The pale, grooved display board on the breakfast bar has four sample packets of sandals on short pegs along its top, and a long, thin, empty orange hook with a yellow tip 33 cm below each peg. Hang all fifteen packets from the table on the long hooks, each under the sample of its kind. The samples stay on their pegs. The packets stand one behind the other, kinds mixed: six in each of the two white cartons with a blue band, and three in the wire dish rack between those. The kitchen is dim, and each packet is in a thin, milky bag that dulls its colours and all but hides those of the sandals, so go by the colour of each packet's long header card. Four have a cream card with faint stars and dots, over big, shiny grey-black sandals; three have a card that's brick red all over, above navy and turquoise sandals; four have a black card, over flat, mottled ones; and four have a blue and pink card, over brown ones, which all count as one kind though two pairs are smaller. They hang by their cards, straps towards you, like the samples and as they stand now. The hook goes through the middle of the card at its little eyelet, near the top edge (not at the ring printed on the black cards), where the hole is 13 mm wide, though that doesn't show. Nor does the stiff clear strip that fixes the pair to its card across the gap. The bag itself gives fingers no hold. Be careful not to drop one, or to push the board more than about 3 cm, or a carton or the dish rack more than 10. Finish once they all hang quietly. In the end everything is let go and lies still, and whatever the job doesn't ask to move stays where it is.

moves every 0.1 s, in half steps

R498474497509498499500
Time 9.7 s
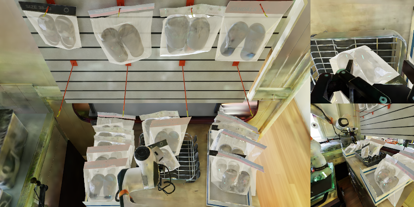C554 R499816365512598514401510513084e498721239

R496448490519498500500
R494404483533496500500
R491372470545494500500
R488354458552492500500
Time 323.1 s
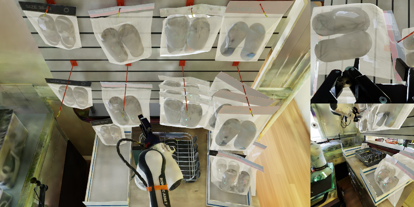C554 R485732395456512589496401511064e514724227

R474594429465490501500
R471598438462494500500
R469602446461498498500
R467596455460500497500
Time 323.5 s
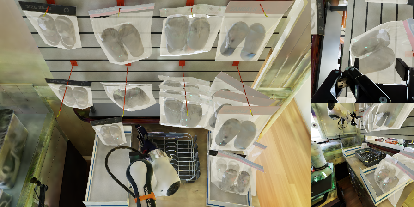C554 R481745388456527585493404527064e511726222

R460596466462504496500
R455594476464506494500
R452590483465506493500
R447588495469508491500
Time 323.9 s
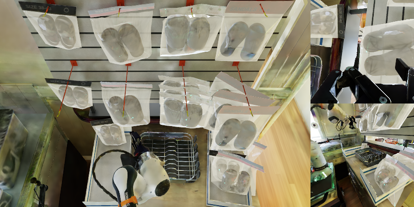C554 R473757386460542581489410541064e503726221

R445584506471508492500
R440584514471510492500
R461562513478508495500
R462560519482510494500
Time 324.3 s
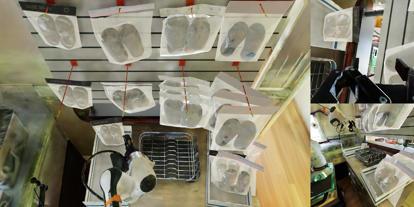C554 R465769386464553577486415551064e496725225

R459558525484510493500
R448564530484510493500
R459548525488508496500
R460550530490508495500
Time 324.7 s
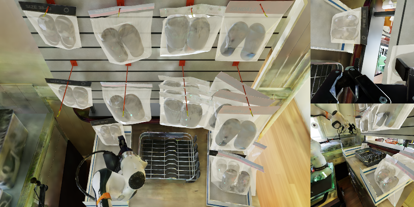C554 R458777389469558575483419556064e491724230

R457554534490508495500
R451560535489506493500
R458550531491506496500
R464544529492506498500
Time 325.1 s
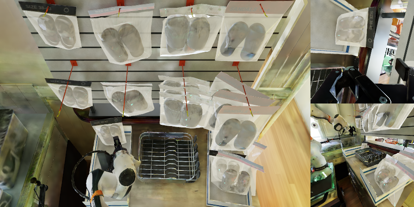C554 R451786392473563573480422559064e487723237

R469536526492506498500
R472532522492506498500
R475526520494506499500
R478522518496504500500
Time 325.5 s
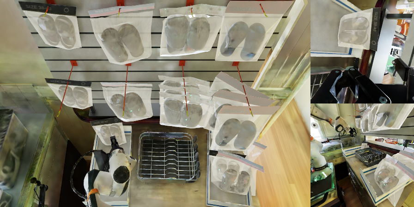C554 R447791394475565572479424562064e485722242

R482518516496504500500
R485516514496504500500
R487514513496504500500
R486514511496504500500
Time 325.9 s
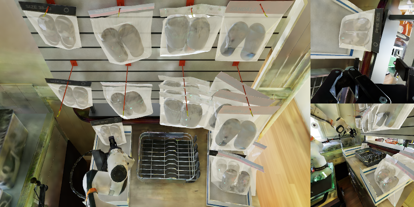C554 R445793396476566571478425562064e483722245

R486514511496504500500
R489508509497504502500
R494504509
R495500508
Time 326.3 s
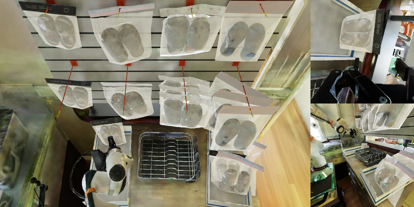C554 R444795396477567571478425563064e483722246

R497500507
R497500507
R498500504
R498500504
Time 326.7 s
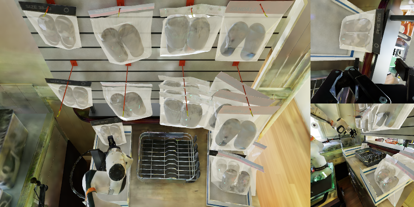C554 R444795397477567571479425563064e483722247

hold
hold
hold
hold
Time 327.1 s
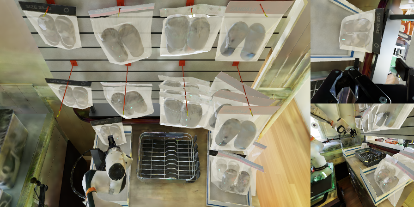C554 R444795397477567571480426564064e483722247

hold
hold
hold
hold
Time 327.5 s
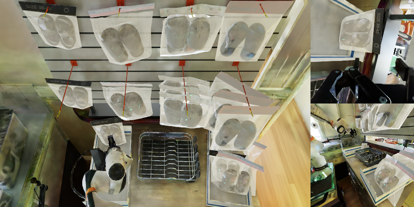C554 R444795397477567571480426564064e483722247

hold
hold
hold
hold
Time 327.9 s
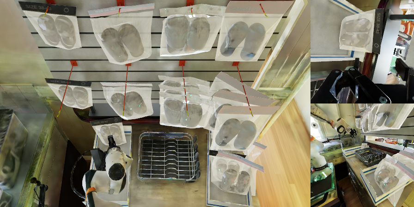C554 R444795397477567571480426564064e483722247

hold
Re499500498
R501498502498500504500e505498504
R501494506496500509500e514496510
R502492515495498515500e527492521
R504492521492498521500e540490534
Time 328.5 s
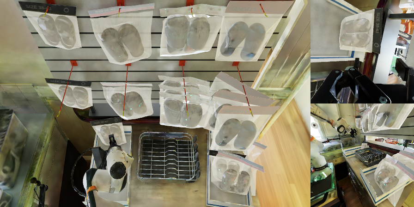C554 R444794398476567570483426565064e484722248

R501500528493494526500e551488548
R501512535490492530500e556490564
R500530542489492531500e554492579
R500548549487492529500e550498591
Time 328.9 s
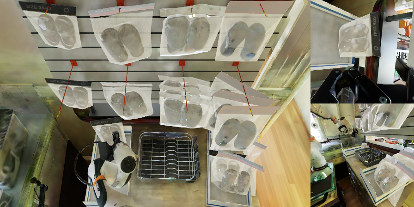C554 R446794402465566566494428569064e491721255

R499568555486492527500e540504602
R498586558486494523500e527510611
R500604561487494520500e511518616
R500616561488496515500e494526615
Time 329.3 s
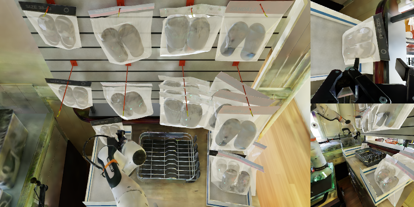C554 R448805409455566560501433575064e495722268

R503622562492496510500e478532613
R506622562e462538606
R506618562502498496500e444542596
R509606563508498490500e429544582
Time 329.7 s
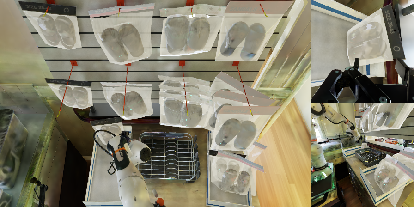C554 R450822417452566557504436577064e492726282

R509590563514498484500e419546570
R509570563519498481500e412548555
R507548564523496476500e408546541
R506526562526496474500e408544527
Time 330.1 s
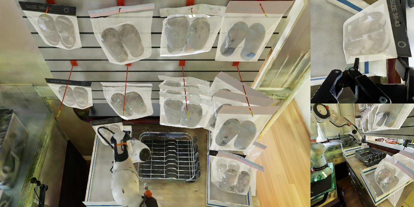C554 R451830425455565562500431572064e482731289

R501506558528496473500e411542516
R496492554529496475500e417538507
R494482546527494476500e425534500
R494478539526494477500e434530496
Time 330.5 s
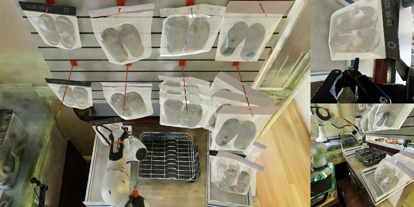C554 R450828433459560568492423563064e472736291

R495480529521496480500e445524494
R498486520517498485500e458520493
R502496511511500488500e471514495
R505502504508500490500
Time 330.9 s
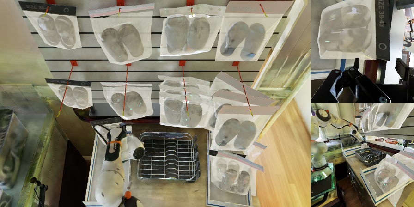C554 R448825436460557572487419558064e467738290

R507506500506500491500
R508506497505500492500
R507506496505500492500
R505506497505500492500
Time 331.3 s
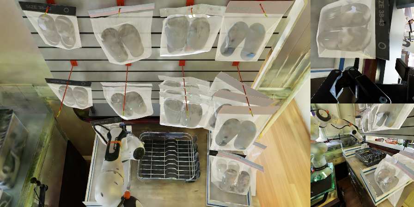C554 R449825436461557572486419557064e466738290

R504506495503500493500
R504506495
R504504495
R505502497
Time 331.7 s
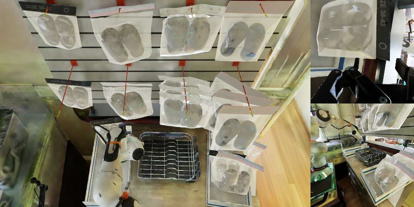C554 R448825436461557573484418555064e465739290

R505502497
R505500497
R504500495
R502500496
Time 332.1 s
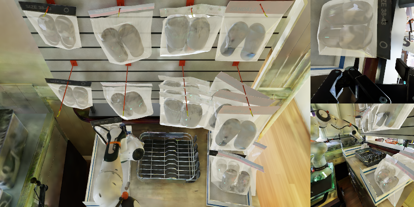C554 R449826436462557573484419556064e465739290

hold
R498498497
R498498497
R499496498
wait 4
R495498515
R491500534501502502500
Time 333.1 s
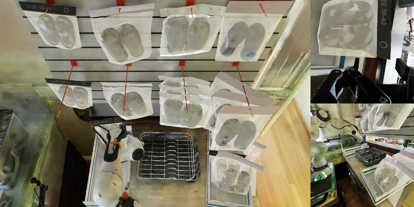C554 R449825436462557573484418556064e465739290

R484502562503504501500
R480506588504504500500
R475522600503504498500
R472540602
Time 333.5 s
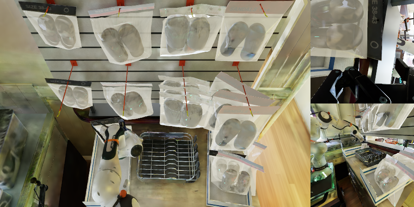C554 R447823444463554575485417553064e463743294

R469556595
R470562585
R474556568
R476552560
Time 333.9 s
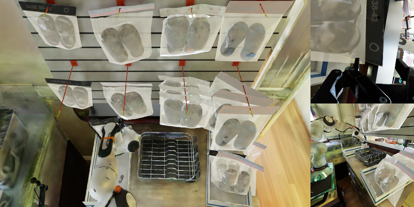C554 R444827452465554576484416553064e458752300

R478544552
R479540546
R482540542
R483538534
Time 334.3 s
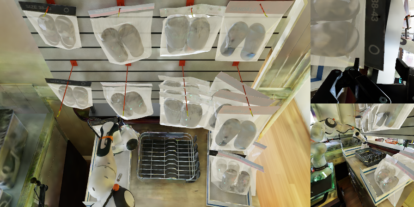C554 R443829457465554577484416552064e457756303

R484538531
R486538530
R484540531494498501500
R485540528494498501500
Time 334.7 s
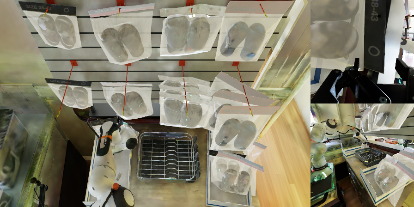C554 R442830459465554577484416552064e456758305

R487538525494498501500
R489536521494498501500
R490532518494498501500
R491532515494498501500
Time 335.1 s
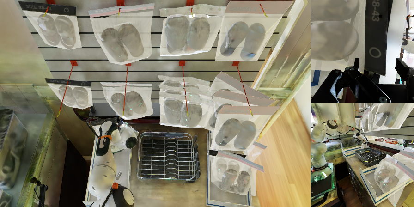C554 R441832460465554576484416553064e456760306

R491528513
R495520510
R497510507
hold
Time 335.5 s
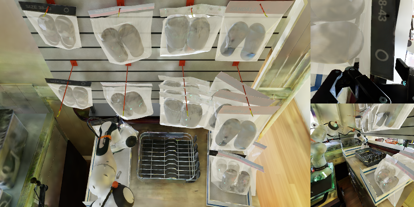C554 R440836462465556575484417554064e456763308

R497496499
R498494497
R500496496
R501498494
R501498494
R501498494
R501498494
R501498494
R501498494
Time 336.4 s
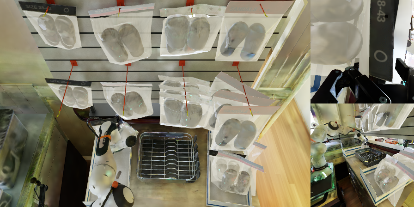C554 R440835462464556575484417554064e456764308

R501498494500500500460
R501498494500500500460
R501498494500500500460
R501498494500500500460
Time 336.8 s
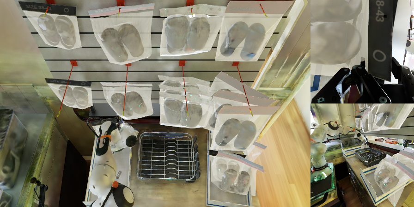C554 R440835462464556575485417554045e456763308

R501502494500500500460
R500502496500500500460
R498502497500500500460
hold
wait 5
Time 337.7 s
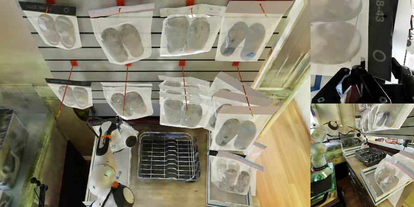C554 R440835462464556575485417554045e456763307

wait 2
R499488491
R500474481
R500456462504498502490
R501442450509494504490
R503440430520488509490
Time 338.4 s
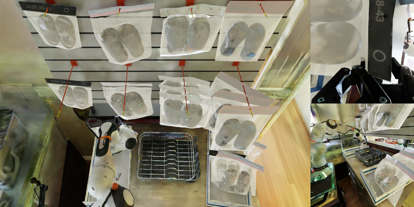C554 R438832456462554575484416552045e456758304

R505442417527482514490
R509454435522484512490
R511456432526482515490
R508452426532478518490
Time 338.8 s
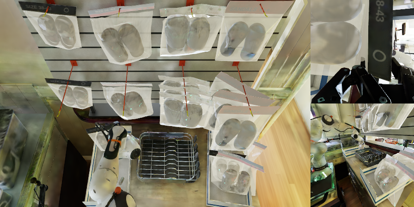C554 R437828445452542577485410540045e459748297

R507456444527484514490
R511454434528482515490
R508448429535480518490
R509450447528484515490
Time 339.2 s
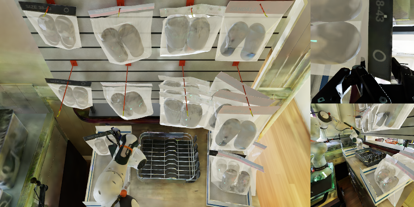C554 R436827434441528576488404527045e464741292

R514448439529484517490
R511442434532482518490
R513444449528488515490
R515442446526488515490
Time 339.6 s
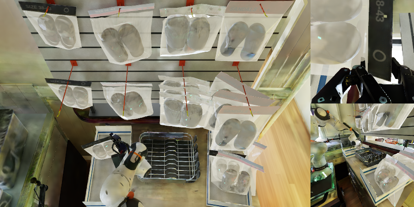C554 R435824423432515572493401514045e469736288

R514436439525488513490
R514436447521488511490
R515432441518488510490
R514426435514486508490
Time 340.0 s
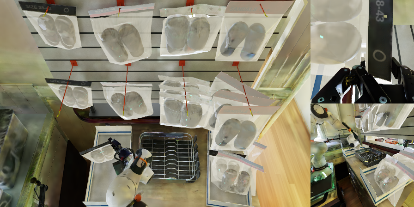C554 R434820413427506568497400505045e476731284

R514424435511486507490
R514408420509484506490
R515394408509484506490
R518378408506486506490
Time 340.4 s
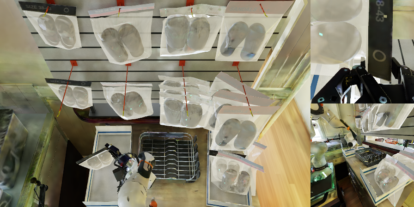C554 R431812400421503561498400502045e490725277

R522364415505490504490
R528344435505492504490
R531332452505496504490
R535322473505500504490
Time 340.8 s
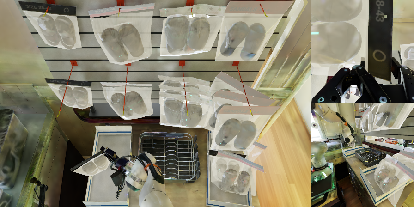C554 R429794387417502556498400502045e517722265

R539364494505502504490
R542366507502504503490
R541364517499506503490
R536348524497506502490
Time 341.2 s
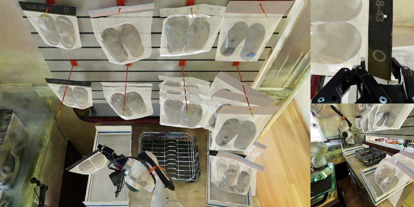C554 R430776382416500554499400499045e532725257

R532330529497508502490
R530324533495510503490
R514332534494516506490
R499340536495520508490
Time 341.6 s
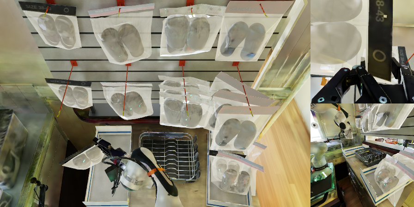C554 R429753380417499555500400498045e537727251

R472352539495526510490
R454362543491532513490
R435370550492536514490
R423378558493538511490
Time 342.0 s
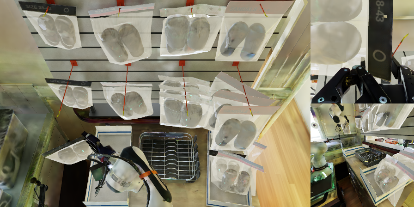C554 R420733377423494564507400499045e531725249

R444418566494532506490
R471454570495522503490
R501478573496516500490
R519484568497514502490
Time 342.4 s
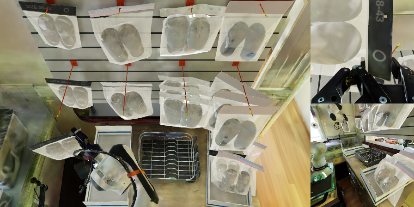C554 R412728378427494568508400499045e520722248

R523482559497514502490
R521480553498512504490
R514480545499510503490
R506480532
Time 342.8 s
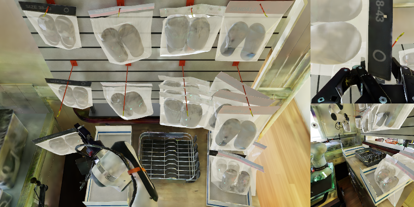C554 R414727384431494572508400500045e518721250

R500484519
R499490506
R500494500
R502498496
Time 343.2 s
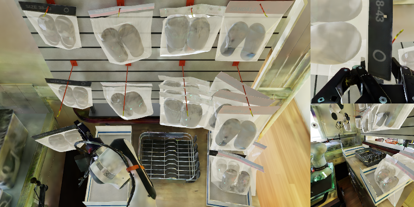C554 R414725386432494573509400500045e516721251

R503500493
R503500493
R503500493
R503500493
R503500493
R503500493
R503500493
R501500494
R501502494
R500504496
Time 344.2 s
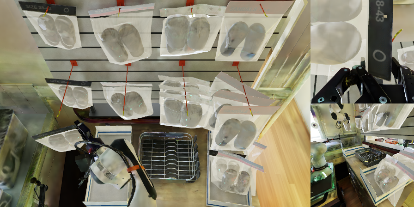C554 R414725386432494573509400500045e516721251

R501504497
hold
hold
hold
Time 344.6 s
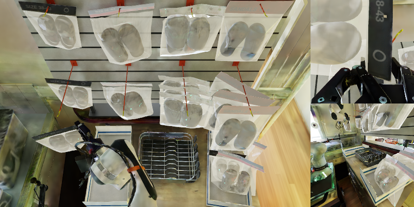C554 R415725386432494573509400500045e516721251

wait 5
R504480510
R507460519
R513436532
R516418544
R508434542
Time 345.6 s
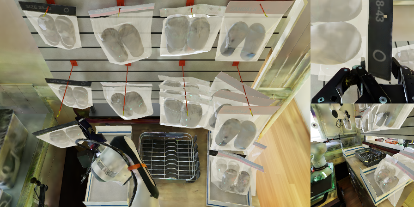C554 R417717388431492572509400497045e517721252

R497456540493500500490
R486480535493500500490
R482492535492500498490
R482496532493502500490
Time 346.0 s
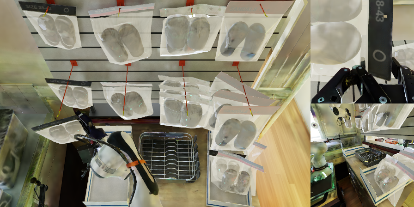C554 R418713391430492571509400498045e518721255

R485496526494502499490
R489496521494504499490
R493496519494504499490
R493496516494502499490
